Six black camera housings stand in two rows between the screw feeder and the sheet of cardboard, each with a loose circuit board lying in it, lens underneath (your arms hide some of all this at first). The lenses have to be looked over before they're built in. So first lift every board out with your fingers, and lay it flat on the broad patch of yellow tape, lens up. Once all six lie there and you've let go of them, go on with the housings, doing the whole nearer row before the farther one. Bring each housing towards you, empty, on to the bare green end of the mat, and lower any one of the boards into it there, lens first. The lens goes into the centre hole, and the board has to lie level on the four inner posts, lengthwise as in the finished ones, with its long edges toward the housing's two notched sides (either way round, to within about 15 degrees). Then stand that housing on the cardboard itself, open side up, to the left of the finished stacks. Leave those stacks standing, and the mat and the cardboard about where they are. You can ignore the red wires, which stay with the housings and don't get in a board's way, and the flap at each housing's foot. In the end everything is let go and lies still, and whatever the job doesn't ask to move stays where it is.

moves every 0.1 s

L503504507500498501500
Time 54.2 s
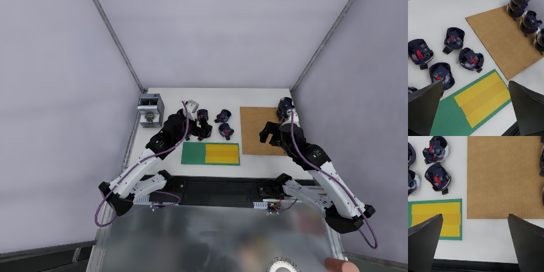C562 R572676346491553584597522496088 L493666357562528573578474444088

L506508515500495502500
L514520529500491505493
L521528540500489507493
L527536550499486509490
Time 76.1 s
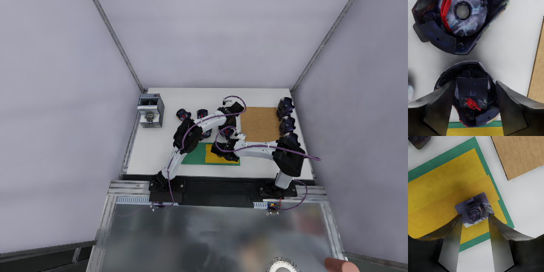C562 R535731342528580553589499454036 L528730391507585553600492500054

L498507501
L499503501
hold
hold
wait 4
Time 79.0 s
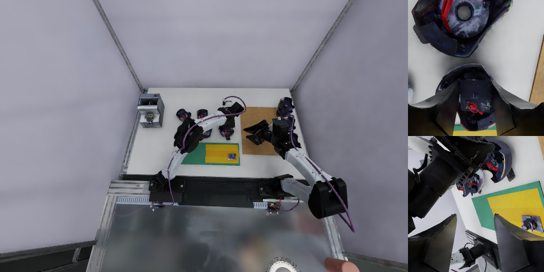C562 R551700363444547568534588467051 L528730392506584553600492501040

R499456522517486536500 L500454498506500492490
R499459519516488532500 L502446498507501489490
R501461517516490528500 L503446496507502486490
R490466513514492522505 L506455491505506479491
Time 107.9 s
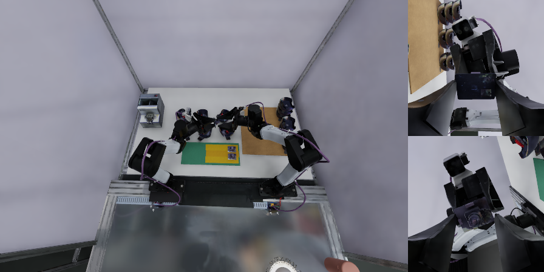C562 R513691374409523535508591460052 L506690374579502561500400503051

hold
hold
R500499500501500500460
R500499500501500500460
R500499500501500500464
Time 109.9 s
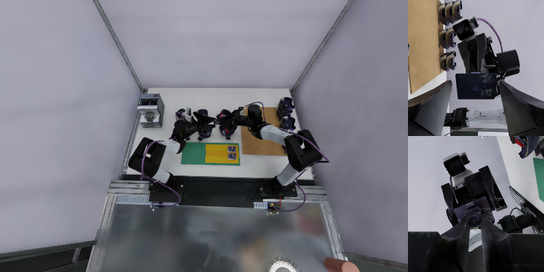C562 R513691374409523534509591460015 L505690373579502561500400503064

R515516494498503485490 L481510494506506510500
R515520489499505478490 L482516496512510518500
R515522482502506468490 L490523499517514525500
R515525478504507461490 L496525501520517530500
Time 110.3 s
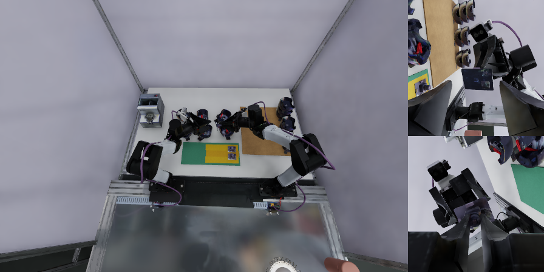C562 R515695372416539538524589461015 L499695373581509558515401495064

R514532471503506454490 L500520505524518531500
R517540469502507450490 L500520507525518531500
R522544469502509447490 L498525506524518532500
R526545470502510446490 L497529506522517532500
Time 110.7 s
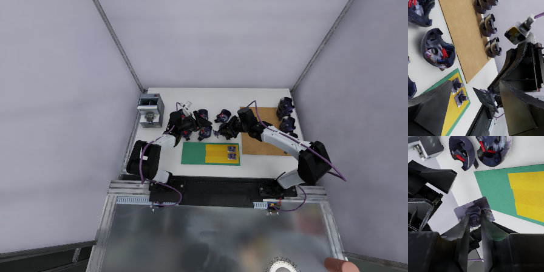C562 R514701362439567542558574466015 L498698375585520549539413469064

R529542470503511445490 L495530507521517533500
R532538472504511446490 L495531507521517533500
R533538475504512445490 L494532507522518535496
R534543475503513444490 L494532508523518536500
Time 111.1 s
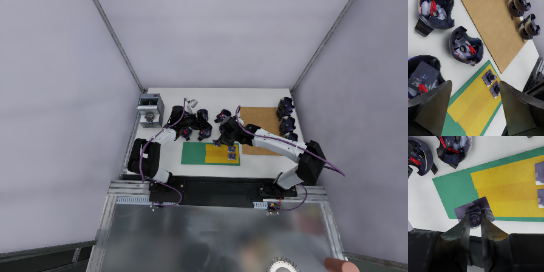C562 R514707351473583549584545469015 L496704378582536544556438446062

R532542477504513447490 L494533510525517537495
R530537478505513451490 L494532510525518538500
R528538485506512463490 L493532512526517538500
R526540492507511474490 L493530514526517538500
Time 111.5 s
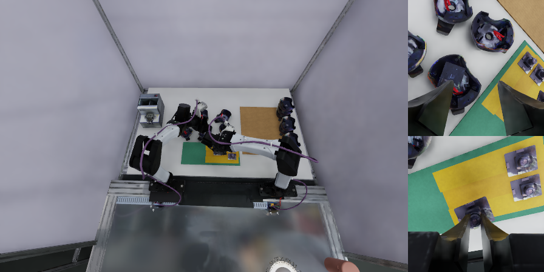C562 R513718343507585552593512466015 L495712380574552542561474425059

R527538498506509483490 L493527515526517537500
R526534502505507489490 L493525516526516536500
R524529502503505491490 L494520515523514531500
R521524501503504492490 L495517514520512527500
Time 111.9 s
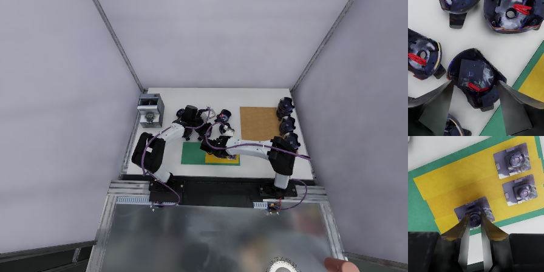C562 R516724343514583553593508463015 L494718382563564545551510414059

R519518502503504493490 L497512512514510521500
R519515502503504492490 L498510510510507516500
R520514501502504492490 L500507507506505511500
R520513501502503491490 L502504506504504507500
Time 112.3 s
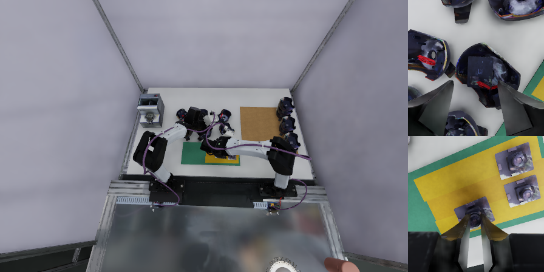C562 R515725343514583554592509463015 L493721384556568547542526413059

R520518501501503490490 L503502505502503504500
R520523501500503488490 L504502504501502503500
R519524500500503489490 L504502503
R516520500500502490490 L504502503
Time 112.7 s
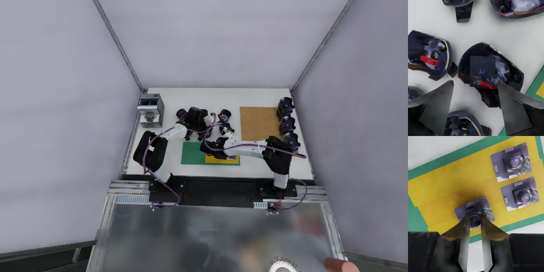C562 R517730343518583553592504462015 L493722384555569548540529413059

R515512500500502492490 L504501503
R514508501501502494490 L503499502
R513507500501502494490 L502498501
R513507501501502494490
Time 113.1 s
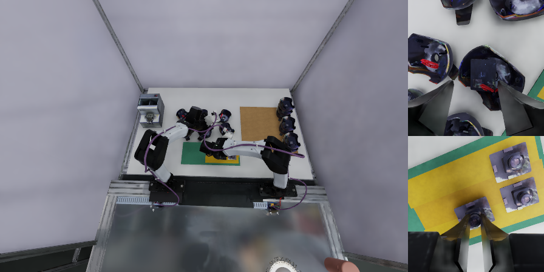C562 R517730343519582553592503462015 L494722385554569547539529413059

R513507501501502494490
R513506501501502494490
R513506500501502495490
R511504499500501496490
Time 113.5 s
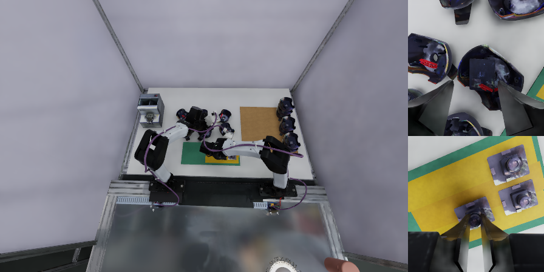C562 R518732343522581554592502461015 L494722385554570547539529412059

R509503499500501497490
R504500500
R503499500
hold
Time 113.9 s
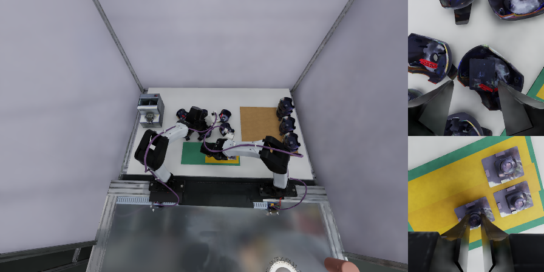C562 R520732343523581554592500460015 L494722385554570547539529412059

hold
hold
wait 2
R499500500499500500522 L499502499497500502500
R499500500499500500522 L499504498494499505500
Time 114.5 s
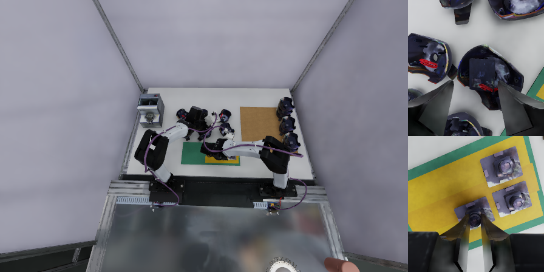C562 R520732343524581554592499460024 L494722385554570547539528412059

R499500499499500500520 L500506498491498508495
L500509497488498510495
R498500500 L499513494486498511495
R498500500 L497514493485497512500
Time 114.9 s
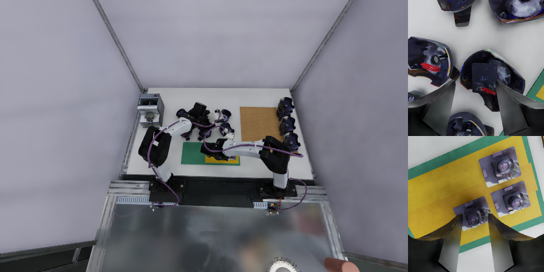C562 R520732343524581554592499460035 L496721387549577542537525411054

R497500500 L496514492485496512500
R497500500 L497513491484496513500
R497500500 L497513491484496512500
R497499500 L496513491484496513500
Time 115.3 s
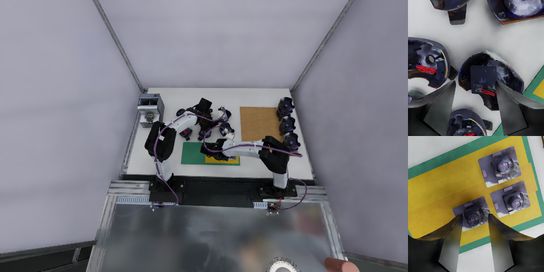C562 R521733343525581554592498460035 L497722388540585534536519409054

R497498500 L496513490484496512500
R497498500 L496513490485496512500
R497498500 L496516491487497510500
R498499500 L495519491489497508500
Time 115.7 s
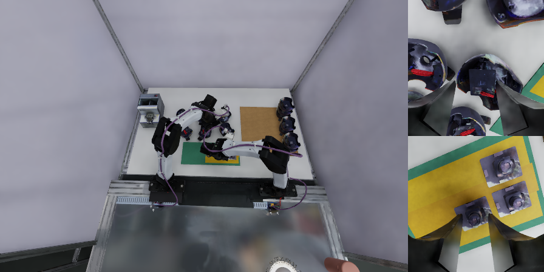C562 R520732343524581554592499460035 L499724389532591526536513408054

L494519491491497506500
L494516492493497504500
L496510493495498503500
L497505495496498502500
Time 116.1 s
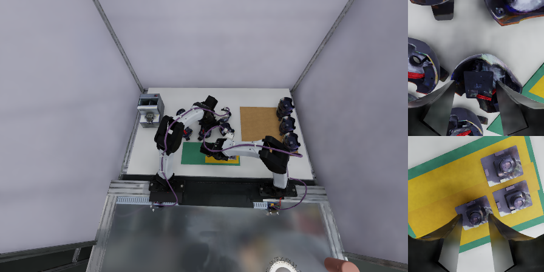C562 R520732343524581554592499460035 L498727388529593522537510408054

L497504496497498502500
L497505495497498502500
L497506495497498502500
L497506495497499501500
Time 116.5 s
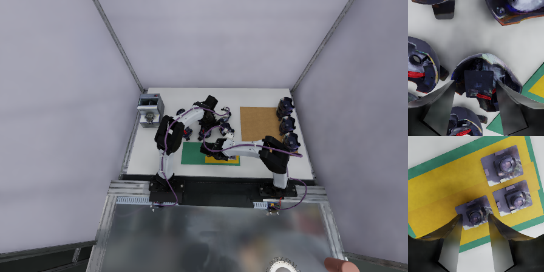C562 R520732343524581554592499460035 L498727388528593522538510408054

L498509496496499502500
L499511498497500502500
L499510499497500501500
L500508500
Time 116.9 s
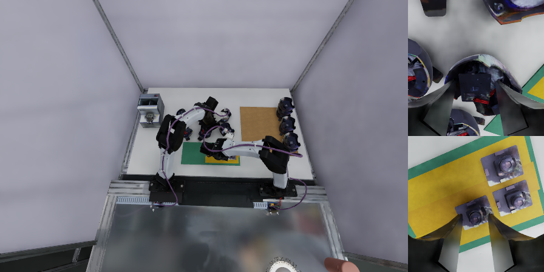C562 R520732343524581554592499460035 L497731387526595518538507408054

L501502501
L501499502
L501499502
L501499502
L501499502
L501499502
L501499502
hold
L501499501
L501499501
L502499501
L502499501
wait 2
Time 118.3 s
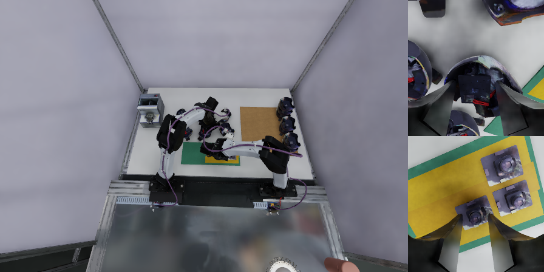C562 R520732343524581554592499460035 L497731387526595518538507408054

hold
hold
hold
hold
R501491500502500503500 L500500500500500501475
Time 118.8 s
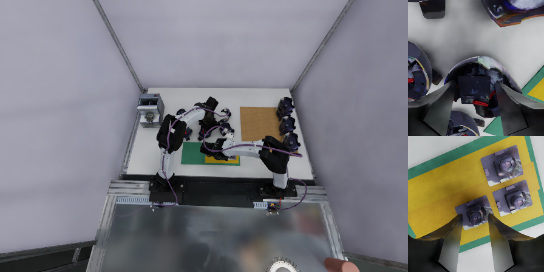C562 R520732343524581554592499460035 L498731387527595518538507408050

R502483499503500505500 L500500500500500501475
R501468499504500508500 L500500500500500501482
R502455498504499510500 L499500500500500501490
R499449502502499515500 L498499500500500501490
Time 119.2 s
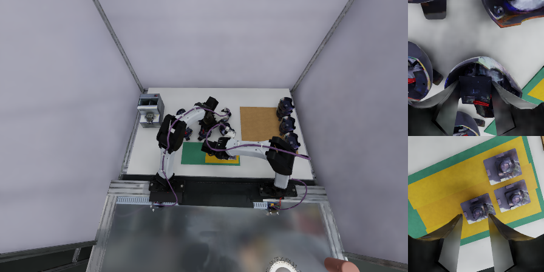C562 R519725343518581556592507461035 L498731387527595518538507408040

R498449506499498519500 L498497500500500500490
R499457515496496528505 L498496500
R500463522495495536505 L499495499
R501469526494493542506 L499495498
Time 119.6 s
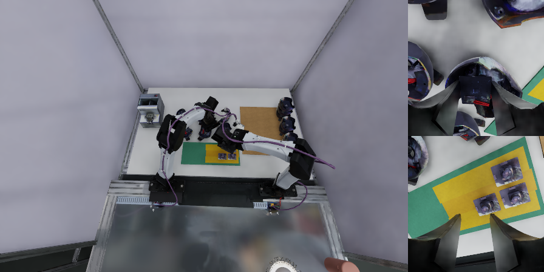C562 R523712348499585553586528458040 L498731387527594519538507408040

R497470525495491545500 L499496498
R491469526496489546505 L498497498
R488468525497488547500 L498497498
R487465524498487547506 L499497498
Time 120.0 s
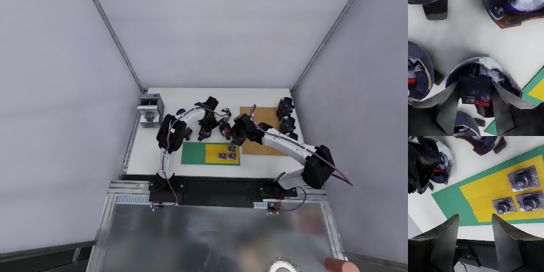C562 R528707358466582546569555453045 L498731387527594518538507408040

R488462524500487548500 L499497498
R489458523501487549505 L500488498503500499490
R490455523503488550500 L500479499505500497490
R492455523503489548505 L500467500508500495490
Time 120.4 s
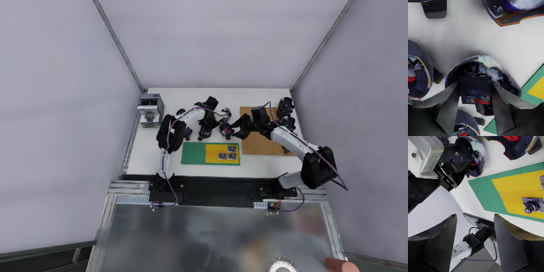C562 R531700367436564542543576451051 L498729387528594519538507408040

R494458523502490546500 L499456500510500494490
R494467518501491539500 L500452497510499491490
R496473513501492532500 L500454494508499490490
R495476506502492524500 L504465490500495484490
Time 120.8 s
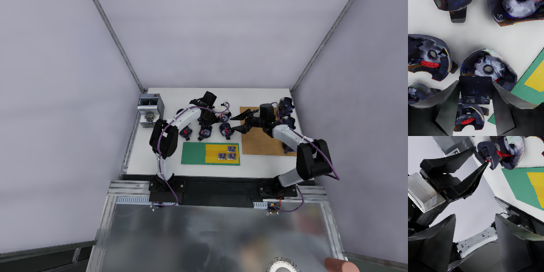C562 R531695375419542540517583447054 L499714388536589529539515409040

R495479503503493519500 L509475487492492478490
R496484500503494513500 L513483485485488470490
R497489498503495510500 L515484485481486465490
R498493497502496507500 L519481486480485462490
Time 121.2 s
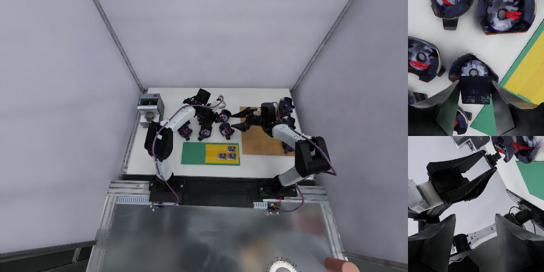C562 R531692376414533538510585448054 L501709385553581524550494413040

R499495496502497506500 L523474488481484459490
R499497496502497504500 L526470489482484457490
R499497496502497504500 L525468489482485457490
R499496498503497503500 L524467491483485458490
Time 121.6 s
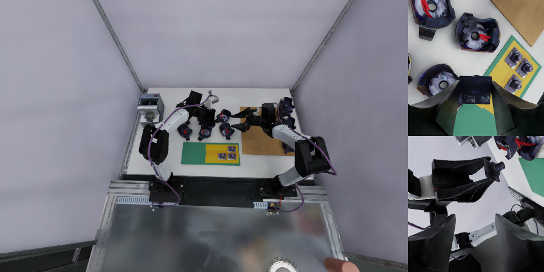C562 R530691375413531537508585448054 L506705382574563523556460427040

R499496499503498502500 L524466493484486458490
R499498500 L521467493485487461490
L519466494487487463490
L517465496489488465490
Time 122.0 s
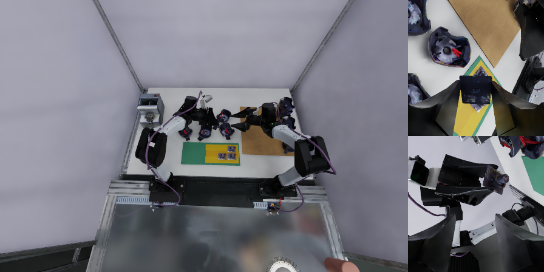C562 R530690375411528537507586450054 L511701379587541526549432446040

L514464496490488466490
L513464496491488467490
L512464496491488467490
L511464494492489468490
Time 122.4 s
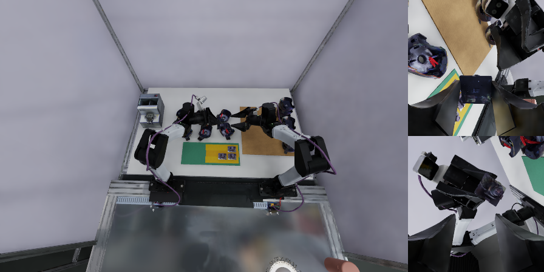C562 R530690375411528537507586450054 L514697378592521534534414462040

L511465494492488468490
L510471495492489472490
L508478496492489475490
L505486499493491481490
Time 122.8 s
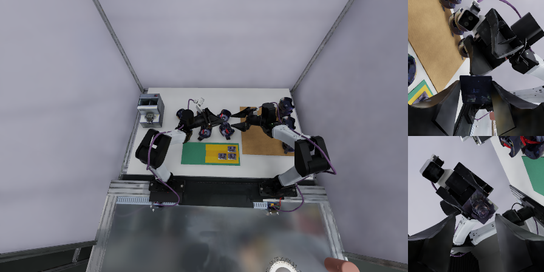C562 R530690375411528537507586450054 L517690375592503540516405471040

L502492499493492485490
L501495500495494489490
L500498499497495492490
L499502499498496495490
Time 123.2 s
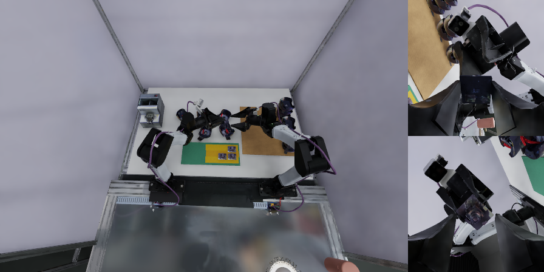C562 R530690375411528537507586450054 L518687375590497543508403476040

L498505499499496496490
L498505499499496497490
L498506499499497498490
L498506499499497499490
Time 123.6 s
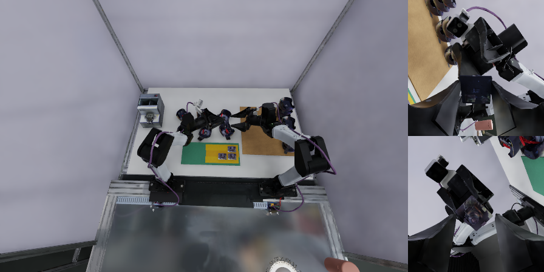C562 R530691375412529537507586450054 L518688375589496544507403477040

L499505499
L499502500
hold
hold
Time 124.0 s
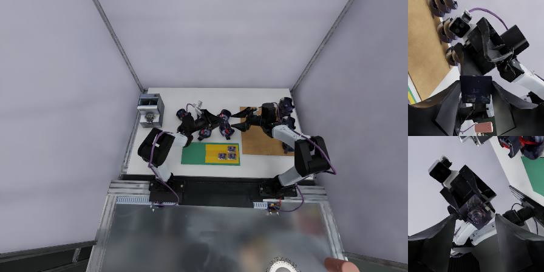C562 R530691375412529537507586449054 L518689375589495546506403478040

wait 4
R495498496501498501500
R489496493501496501500
R485496493501495501500
R482496493501494501500
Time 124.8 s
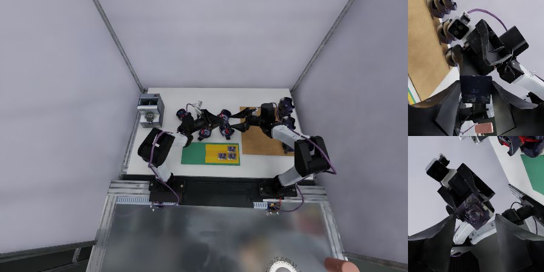C562 R529691374411529535508586449054 L518688375588495546506403477040

R484496495501495501500
R488495498501496501500
R492491501502498501500
R494489502503498501500
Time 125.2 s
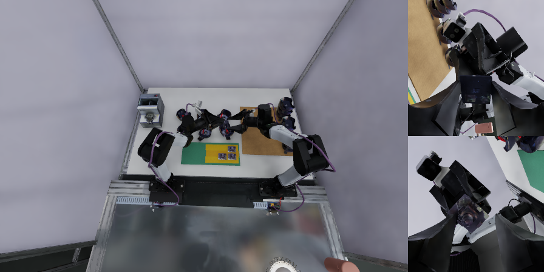C562 R526693373410530532510585448054 L518688375588495546506403478040

R495489503503499501500
R495489503503499501500
R496489503503499501500
R496489503503499501500
R496489503503499501500
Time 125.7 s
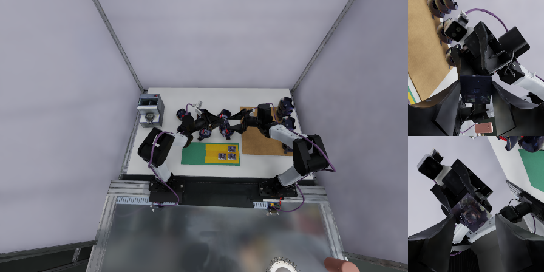C562 R525691373410530532510586449054 L518689375588495546506403478040

R497492502
R499496501
hold
hold
hold
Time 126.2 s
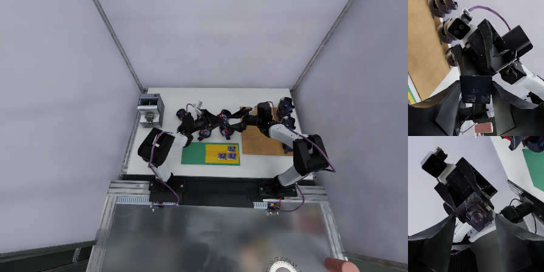C562 R525690373410529532510586451054 L518689375588496546507403478040

R500500500500500500460
R500500500500500500460
R500500500500500500462
R500499500501500501490
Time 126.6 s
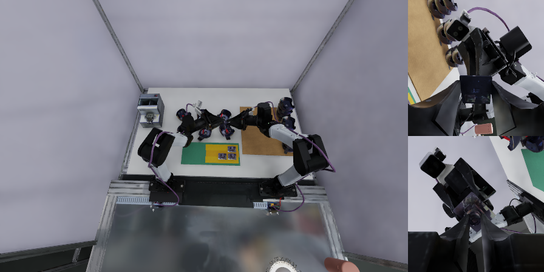C562 R525690373410529532510586450015 L518689375588495547506403478040

R500499500501500501492
R500499500501500501492
R500499500501500501492
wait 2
L500501499500501500515
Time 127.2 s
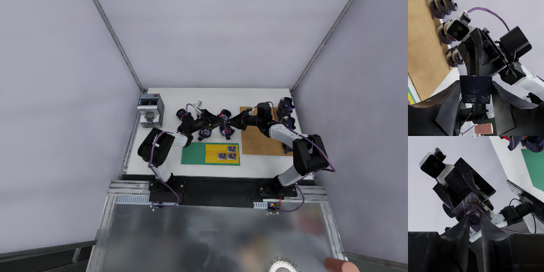C562 R525690373410529532510586450015 L518689375588495547506403478040

L500500499501501500515
L500501499500501500513
R501502498
R501504497
